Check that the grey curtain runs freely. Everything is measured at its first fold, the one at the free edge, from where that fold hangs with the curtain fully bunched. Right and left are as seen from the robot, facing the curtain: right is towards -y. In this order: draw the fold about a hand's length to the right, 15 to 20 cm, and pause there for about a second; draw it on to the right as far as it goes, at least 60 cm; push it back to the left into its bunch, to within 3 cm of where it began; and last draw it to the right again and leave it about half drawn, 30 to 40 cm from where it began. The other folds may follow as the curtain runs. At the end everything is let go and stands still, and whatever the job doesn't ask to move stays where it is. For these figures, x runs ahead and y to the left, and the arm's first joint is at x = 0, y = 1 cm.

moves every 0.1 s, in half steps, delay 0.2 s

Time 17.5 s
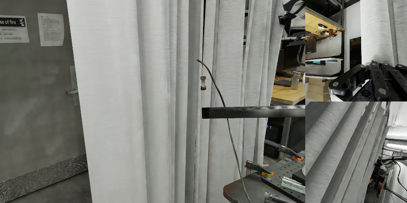C517 R696492623492550586400500491006e679469455

R515498509
R512498508
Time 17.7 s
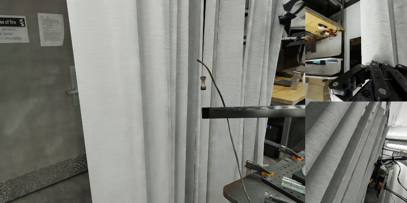C517 R696492624492550586400500491006e679469456

R509498505
R505498502
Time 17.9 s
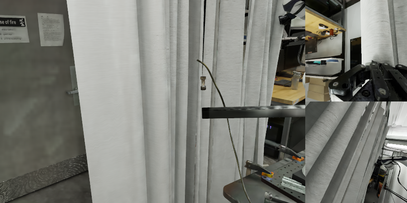C517 R697492624493550586400500492006e679469456

hold
R479498478500494500495
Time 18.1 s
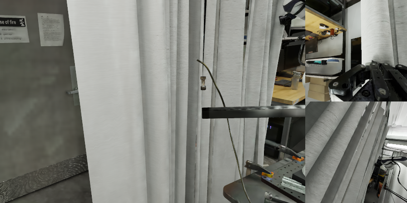C517 R698492625493550586400500492006e679470457

R457498458500490500495
R436498439500484500495
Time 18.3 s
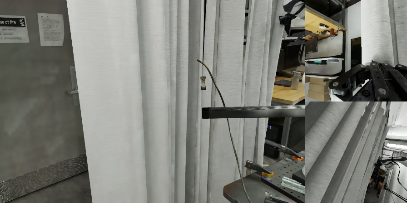C517 R697492625493550586400500492006e679470456

R418498423500482500495
R406498417499480498495
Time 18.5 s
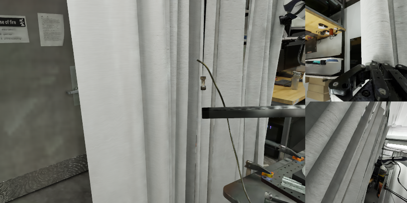C517 R696492622490549586401499489006e680469454

R403498414498482496495
R401498415498484495495
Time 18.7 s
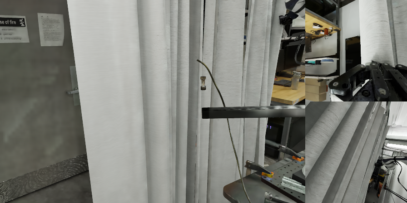C517 R691492617484549586401498483006e681467449

R403498419499484494495
R403498420499484494495
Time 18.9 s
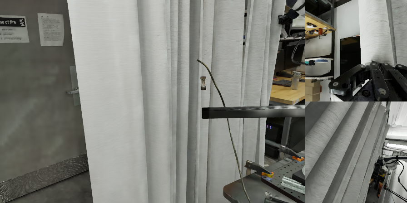C517 R686492613481549585402498480006e681466445

R405496424500482496495
R406496426502482495495
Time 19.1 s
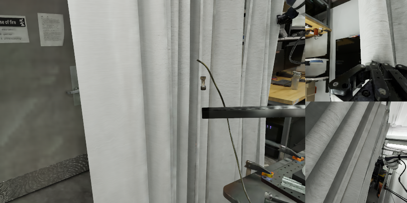C517 R680492608478550584403498476006e680464440

R406496426503480497495
R403496425504478498495
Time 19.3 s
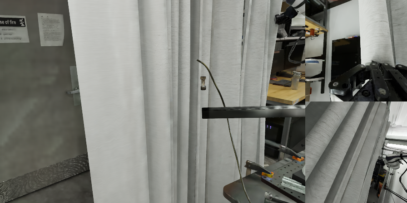C517 R675492602476551583404499473006e680462435

R402496423504476498495
R401496421504476498495
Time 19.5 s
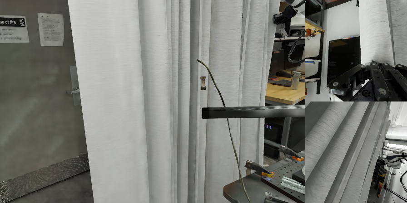C517 R670492598474551582405499470006e679462431

R400496418504476500495
R399496416504476500495
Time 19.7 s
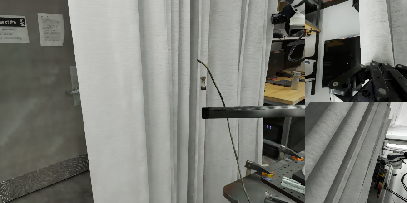C517 R664492594470552580406499466006e680462427

R399496416504476500495
R399496416504476500495
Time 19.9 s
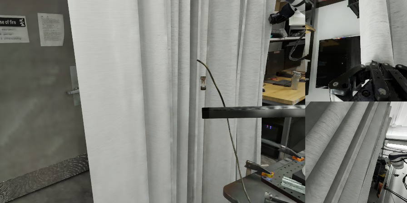C517 R657492588465552578408499460006e682462422

R401496415504476500495
R402496412503476501495
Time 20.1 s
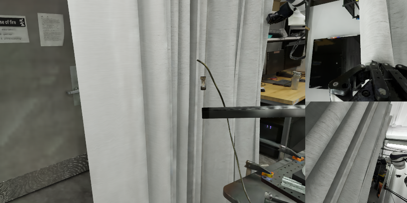C517 R651492583462551577411500455006e684463419

R402496412503478501495
R402496412503478501495
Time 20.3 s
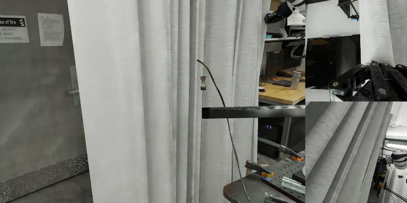C517 R647492580459551575412500452006e685464417

R404496411503478503495
R404496411503480503495
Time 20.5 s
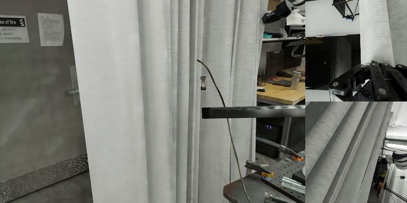C517 R640492574454551572416500446006e687465413

R404496411503480503495
R406498411503480501495
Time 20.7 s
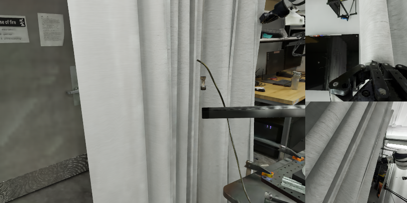C517 R635492570451551571418500443006e688466411

R406498413501480502495
R406498413501480502495
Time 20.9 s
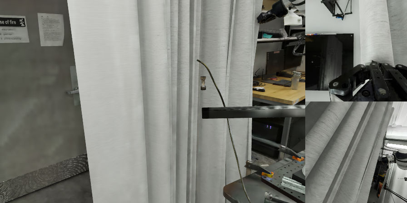C517 R629492565448551568421500439006e690467409

R409498414501482502495
R409498414501482502495
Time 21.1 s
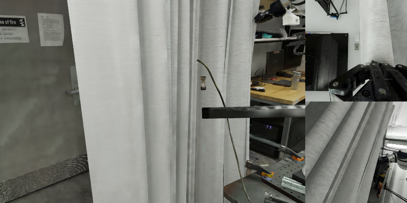C517 R622492559444551565425501434006e691468406

R409498414502482504495
R409498414502482504495
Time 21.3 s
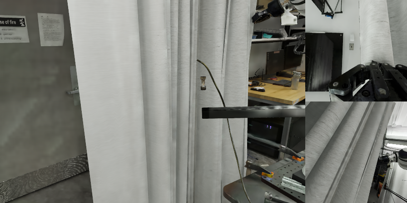C517 R616492554441551562428501431006e692469405

R407498414502482504495
R405498413502480504495
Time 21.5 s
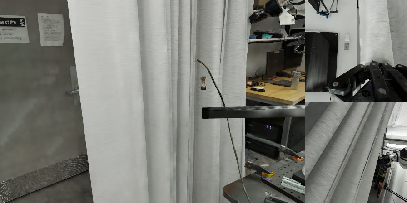C517 R612492551439551561430501429006e693470404

R403498414500480504495
R403498414500480504495
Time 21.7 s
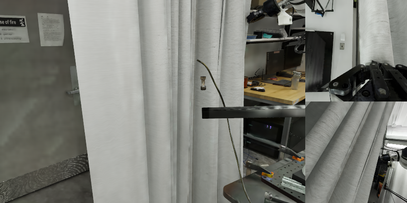C517 R607492546437551558433501426006e694471403

R403498414500480504495
R404498416500480504495
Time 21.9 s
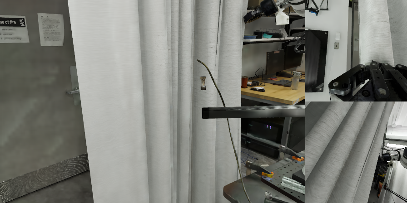C517 R599492540433551554437501422006e696472402

R405498415500480504495
R410498420500482504495
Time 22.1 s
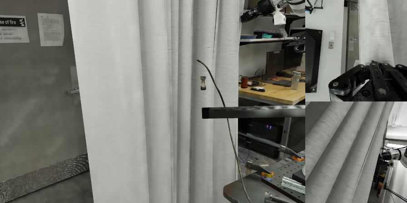C517 R593492535431551551441501419006e697473403

R419498427500484504495
R430498435500486504495
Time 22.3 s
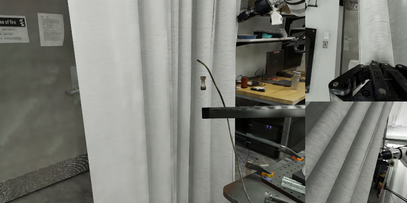C517 R589492532429551549444501417006e697473403

R448498451500490504495
R455498457498492505495
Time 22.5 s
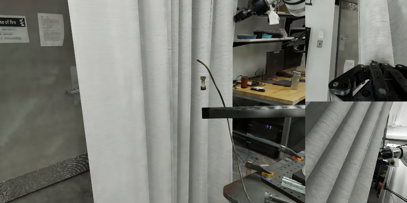C517 R583492527427551545448502415006e698474404

R459498461498492505495
R459498461498494505495
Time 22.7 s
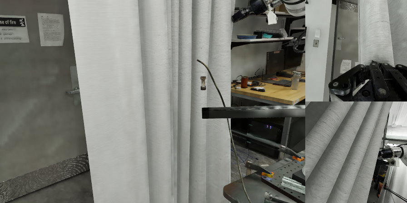C517 R581492525426551544449502414006e698474405

R461498462498494505495
R462498464498494505495
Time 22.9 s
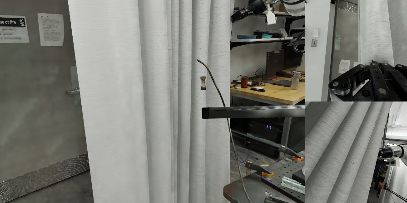C517 R579492524426551543451502413006e698474405

R465498465498494505495
R465498465498494505495
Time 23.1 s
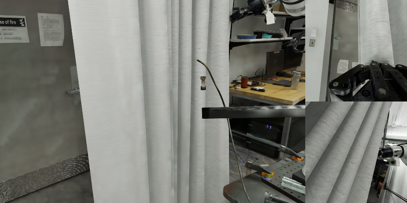C517 R578492522425551542452502412006e699474406

R465498465498496505495
R469498470498496505495
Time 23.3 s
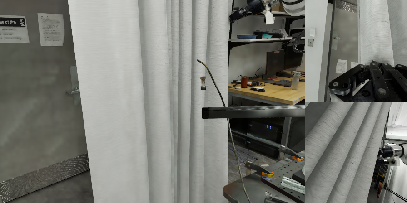C517 R577492522425551541453502412006e699474406

R474498472
R479498477
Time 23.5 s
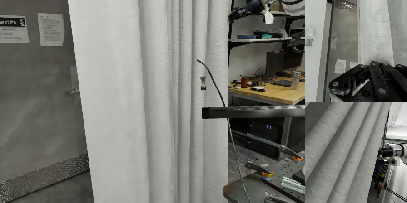C517 R575492520424551540454502411006e699474406

R479498478
R479498478
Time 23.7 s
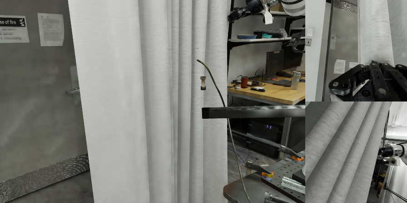C517 R575492520424551540454502411006e699474406

R479498478
R483498481
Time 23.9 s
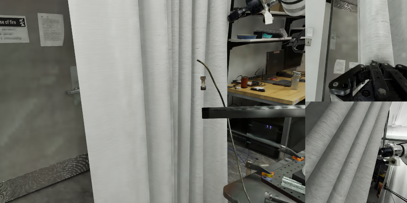C517 R575492520424551540454502411006e699474406

R491498489
hold
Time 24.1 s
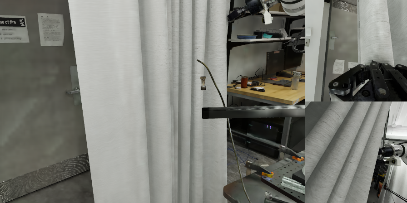C517 R573491518424551539455501411006e698474406

hold
hold
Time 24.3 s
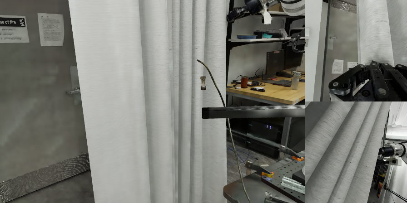C517 R572491517423551539455500411006e698474406

hold
hold
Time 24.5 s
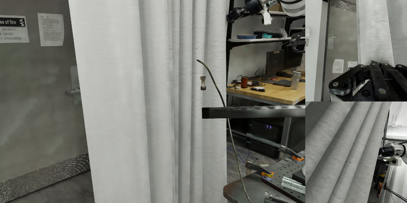C517 R572491517423550539455499411006e699474406

hold
hold
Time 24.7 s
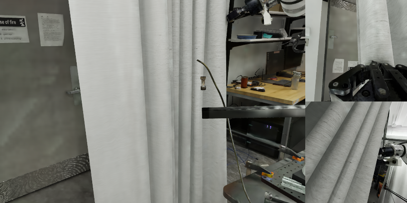C517 R572491517423550539454499411006e699474406

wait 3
R522500521502506499495
R545500537502510499495
R566500554502514499495
R584500570502518499495
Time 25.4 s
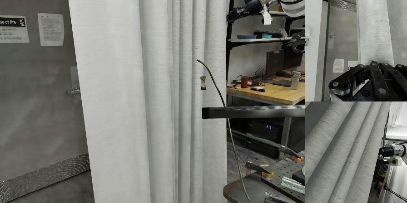C517 R573491517423550539454499411006e699474405

R591500578502520499495
R592500579501520497495
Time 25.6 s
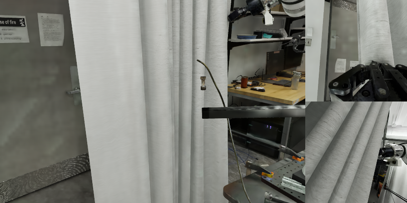C517 R577491521424549542451499413006e698474404

R593500581501520497495
R591500582500520496495
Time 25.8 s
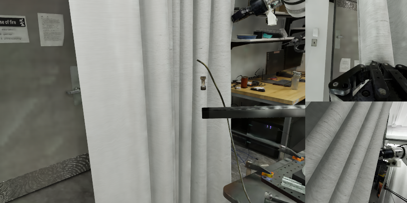C517 R583491525426549546447499415006e698474402

R592500584500520496495
R591500586500522496495
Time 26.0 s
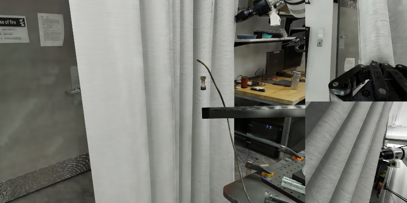C517 R587491528427548548445499417006e698475401

R592500588499522494495
R592500588499522494495
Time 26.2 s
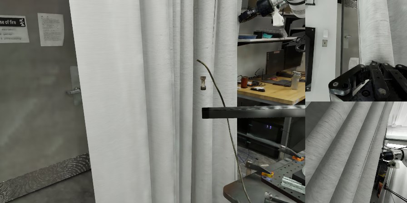C517 R592491531428548551442499419006e698475400

R593500590499522494495
R592500593499524494495
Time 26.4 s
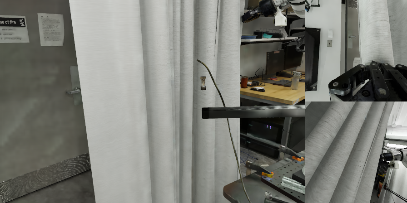C517 R598491537431548554438499422006e697474400

R592500593499524494495
R592500593499524494495
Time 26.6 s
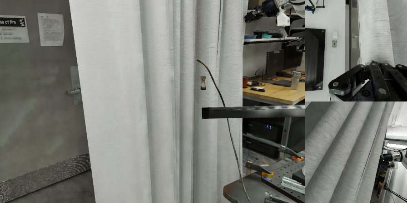C517 R604491541433548557435498424006e696474400

R593500592499524494495
R594500594499524494495
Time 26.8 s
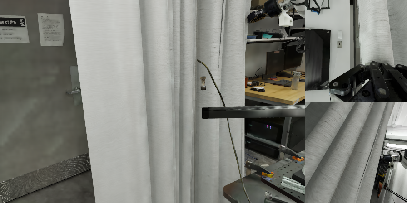C517 R608491544435548559432498427006e696473401

R594500594499524494495
R594500594499524492495
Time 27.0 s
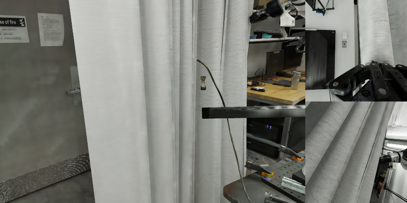C517 R613491549437548562429498429006e695472401

R590500589499522492495
R584500581499520492495
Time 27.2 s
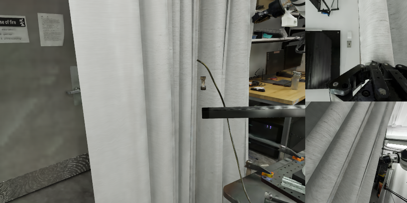C517 R618491553440548564426498433006e694471403

R574500572499518492495
R556500558499514492495
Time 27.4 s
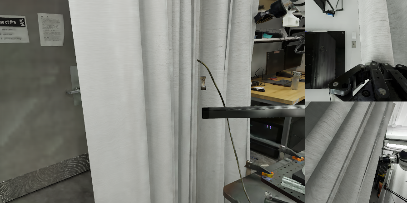C517 R623491558443548567423498436006e693470404

R547500551499512492495
R543500549499510494495
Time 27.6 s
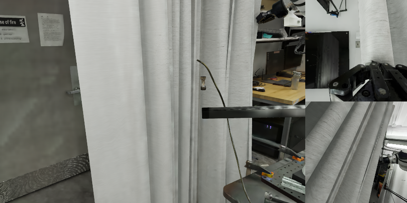C517 R628492561445548569421498439006e692469406

R543500547499510494495
R542498545499510494495
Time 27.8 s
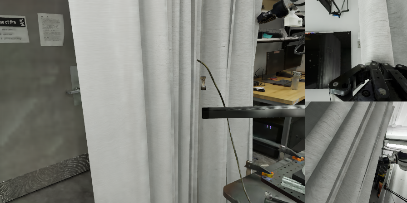C517 R629492563446548569420498440006e691468406

R539498544499510494495
R537498543499510494495
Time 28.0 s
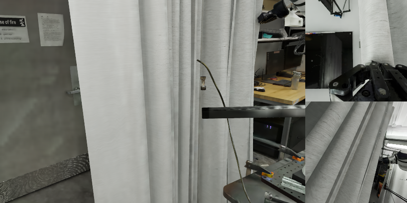C517 R631492564447548570419498441006e691468407

R537498543499510494495
R536498541499508494495
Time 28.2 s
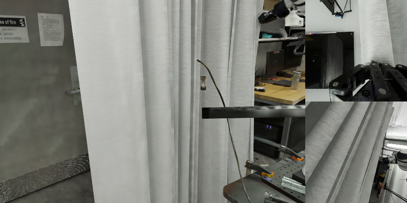C517 R632492565448549570419498441006e690468407

R530498537499508494495
R525498532500506496495
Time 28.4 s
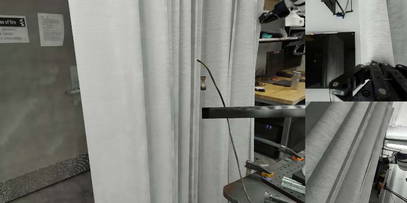C517 R633492566449549571418498442006e690467408

R522498530500506496495
R521498528500506496495
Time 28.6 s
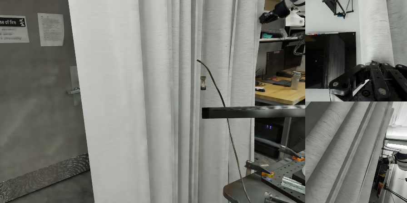C517 R634492567449549571418498443006e690467408

R521498528500506496495
R520498524500504496495
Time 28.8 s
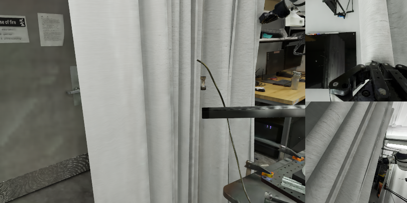C517 R634492567450549571418498443006e690467409

R513498518
R507498510
